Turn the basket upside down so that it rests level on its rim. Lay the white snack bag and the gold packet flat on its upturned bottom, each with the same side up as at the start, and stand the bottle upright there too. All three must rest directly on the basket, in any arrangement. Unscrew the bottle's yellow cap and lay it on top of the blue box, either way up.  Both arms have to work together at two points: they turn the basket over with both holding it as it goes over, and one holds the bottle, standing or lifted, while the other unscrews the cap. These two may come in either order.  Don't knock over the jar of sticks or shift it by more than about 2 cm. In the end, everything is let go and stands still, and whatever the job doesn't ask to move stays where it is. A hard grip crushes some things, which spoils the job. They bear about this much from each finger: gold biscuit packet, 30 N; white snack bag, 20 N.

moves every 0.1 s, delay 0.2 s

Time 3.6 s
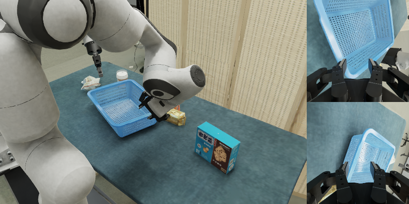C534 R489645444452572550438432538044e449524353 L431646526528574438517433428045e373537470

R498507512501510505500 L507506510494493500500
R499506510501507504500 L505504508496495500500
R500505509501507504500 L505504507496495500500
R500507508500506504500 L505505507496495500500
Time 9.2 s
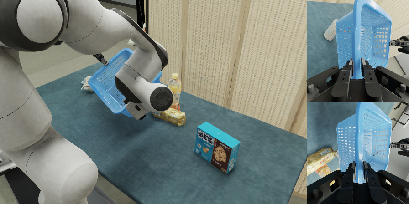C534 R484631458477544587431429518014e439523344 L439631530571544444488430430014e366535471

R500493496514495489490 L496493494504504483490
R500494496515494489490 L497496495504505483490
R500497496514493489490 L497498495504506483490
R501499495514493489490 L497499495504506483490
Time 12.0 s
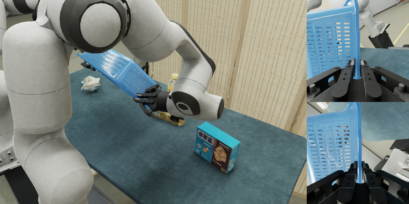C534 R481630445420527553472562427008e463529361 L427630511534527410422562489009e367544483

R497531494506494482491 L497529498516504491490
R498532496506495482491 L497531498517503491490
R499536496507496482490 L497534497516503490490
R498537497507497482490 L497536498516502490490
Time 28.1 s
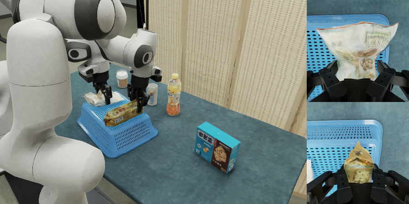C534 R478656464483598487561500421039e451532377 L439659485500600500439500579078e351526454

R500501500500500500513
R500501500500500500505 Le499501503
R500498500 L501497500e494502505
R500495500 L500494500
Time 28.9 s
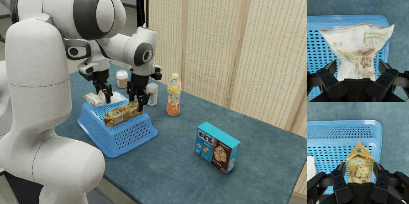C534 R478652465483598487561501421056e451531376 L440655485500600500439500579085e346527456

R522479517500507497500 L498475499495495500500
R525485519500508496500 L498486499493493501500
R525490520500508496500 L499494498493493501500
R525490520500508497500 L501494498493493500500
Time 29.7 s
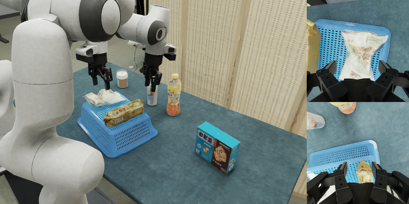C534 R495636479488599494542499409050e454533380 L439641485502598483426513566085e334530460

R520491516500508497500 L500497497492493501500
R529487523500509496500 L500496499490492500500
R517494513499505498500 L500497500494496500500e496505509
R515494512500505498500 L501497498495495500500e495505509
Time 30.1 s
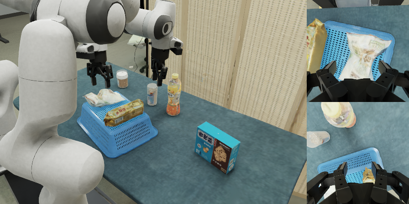C534 R503633485491600496533499405050e457536384 L439640484504596473420519557085e334531462

R519490516501507497500 L500497497493493501500
R528486523501508496500 L500496499491492500500
R517494513499505498500 L500497500494495500500
R513495510499505499500 L501497498495496500500
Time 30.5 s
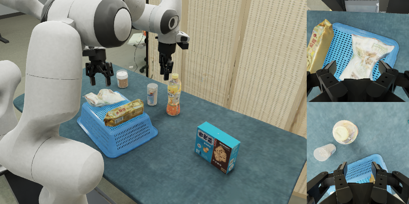C534 R511629492495600498523500403050e459540389 L439639484507593464415524547085e332533465

R513493510500506498500 L501497497494495501500
R517491513500505498500 L500497499494495500500
R513495510500504498500 L500498500495496500500
R510496508500503498500 L500498498496497500500
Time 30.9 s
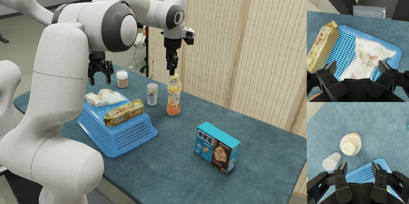C534 R518626498497600499515500401050e462545394 L439638483510590457412527538085e331534467

R507496505500502499500 L500499499497498500500
R506496504499502499500 L501498499496497500500
R506498504499502499500 L500498499495495500500
R506497504500502499500 L500497499495495500500
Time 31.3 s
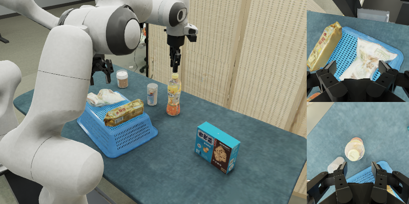C534 R521625501498600500511500401050e464548396 L438637483512588453410529532085e330535468

R506497503500502499500 L500497499495495500500
R506497503500502499500 L500498499494495500500
R504498503 L500498499496497500500
R502499501
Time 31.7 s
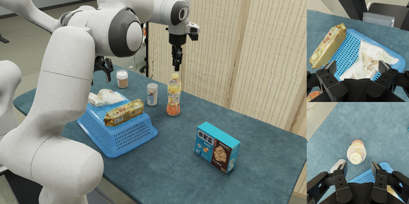C534 R524624503499600500509500400050e465550398 L438636483516584448408531523085e328536469

hold
hold
hold
hold
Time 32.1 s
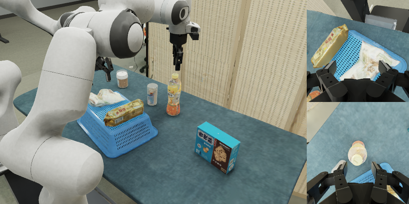C534 R524624503500600500508500400050e465551399 L438635482517583446408532521085e328536469

R500506501 L500500500499499501500
R499512503 L500500500498498500500
R499520504 L500499500496497500500
R498523505 L500498499495496500500
R499519503 L500497499494494500500
R499514502 L501495498493493500500
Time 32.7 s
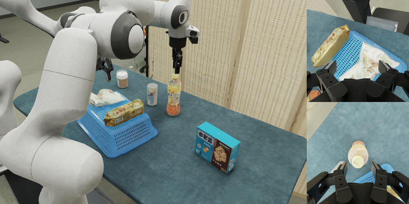C534 R524630504500600500508500400050e466553400 L438635483518580443407532515085e327537470

R500509501 L500496498492493499500
R500508500 L499496498491492499500
R500506500500501500460 L500496498491492500500
R500503500500501500460 L500496498492492500500
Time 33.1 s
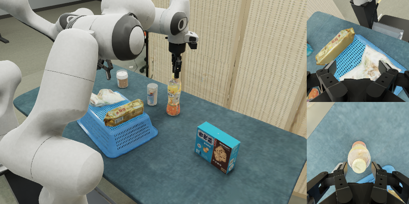C534 R524635505500600500508500400050e466554401 L438634482524575438406533503085e325538471

R500500501500500500460 L500496498492492500500
R500500501500500500463 L500496498492492499500
R500501501500500500472 L499496498492492499500
R500501500500500500472 L501496498492492500500
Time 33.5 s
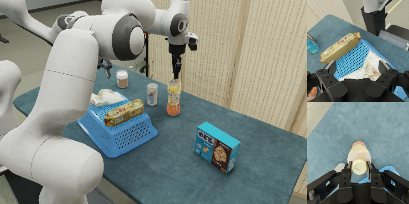C534 R524636505500600500507500400027e466554401 L438632482532566432406532487085e322540472

R500501500500500500472 L501496498492492500500
L501496499492492500500
R500496500 L500496499492492499500
R500492500 L500496499492492499500
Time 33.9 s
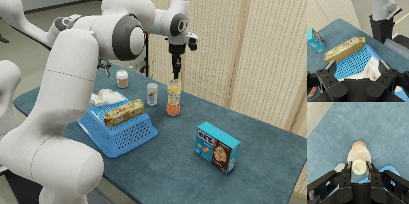C534 R524636505500600500507500400027e466554401 L438631481539559429408530474085e319542473

R500477500 L500497498492492500500
R500463501 L500496498492492500500
R500469500 L501497499496495500500
R500473499 L500498499497496499500
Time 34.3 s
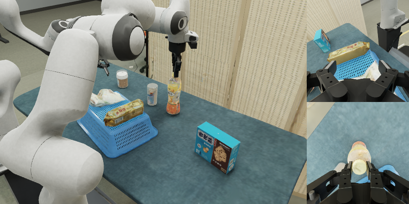C534 R524631505500600499507499400027e466554401 L438629481547550427412526461085e315544473

R500473500 L501498499496495500500
R500460501 L500497499494494500500
R499469500 L499498499497496499500
R500475499 L500498499497497499500
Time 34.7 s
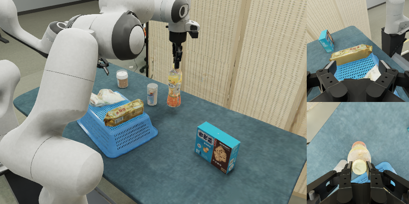C534 R524617505500600500507500400027e466553400 L438628481553545428415522452085e313545472

R501473500 L501497499496495500500
R501458501 L501497499494494500500
R499467500 L500498499496496500500
R498475499 L500498499496496499500
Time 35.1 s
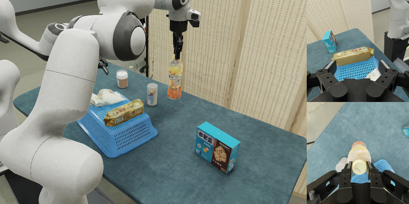C534 R524608505500600499507499400027e467554401 L438627481556542428418520447085e311546472

R498474500 L501497500496495500500
R497462499 L500497499495494500500
R485465492501503500490 L499497499494494500500
R475479487500505500490 L501496499494493499500
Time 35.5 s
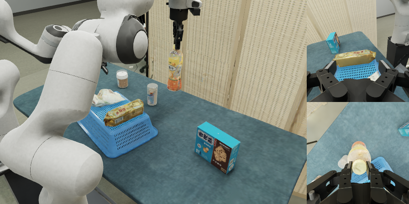C534 R523594504500600499507499400027e467554401 L438626481561536430421516440085e308548471

R475490488500503500490 L501497499495495499500
R475493487500503499490 L500498499496495500500
R476497486501505500490 L500497499495495500500
R469500481500506500490 L500497499495494500500
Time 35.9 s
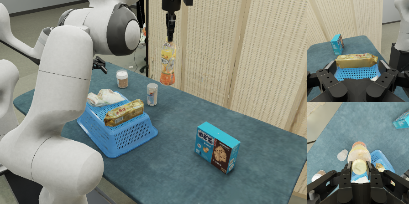C534 R514588500500600499501499400027e462546394 L439625480566531432426511434085e305549470

R477496487501503499490 L500498498497496500500
R480496488501503499490 L500498500497497500500
R478499487501505500490 L501497500496496500500
R468498482500505500490 L500497500495495500500
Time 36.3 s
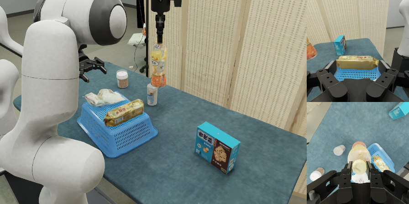C534 R504588494500600499495499400027e456537386 L438625480570528434430508429085e303550469

R476495488501503499490 L499498499497496500500
R480496488501504499490 L500498499498497499500
R478499486501506500490 L501498499498497500500
R468498482501505500490 L501498499497497500500
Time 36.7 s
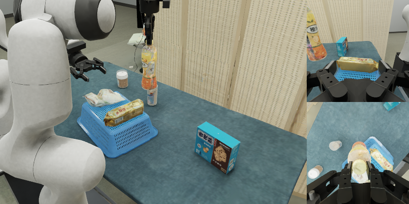C534 R493588489500600499489499401027e451532377 L438624480573524436433504426085e302551468

R476495488501503499490 L500498500498498500500
R481496488501504499490 L500498500498498500500
R479499487501505500490 L500499499498498500500
R467498482501505500490 L500499499498497499500
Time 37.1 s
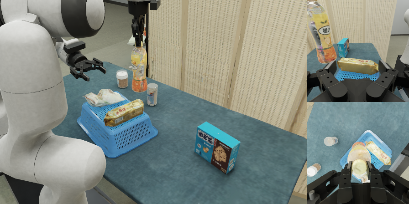C534 R483588483500600499482499402027e447528369 L438623480575522437435501424085e301551468

R476495487501503500490
R481497488501504500490
R479499487501506500490
R467498482501505500490
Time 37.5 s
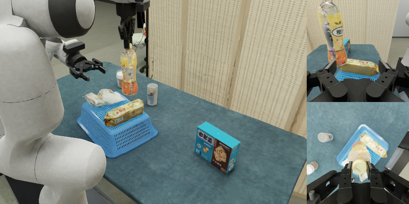C534 R473588478500600499476499403027e444525361 L438623480576520439437500422085e300552467

R475495487501503500490
R481499489501503500490
R480505488500505500490
R474505487501504500490
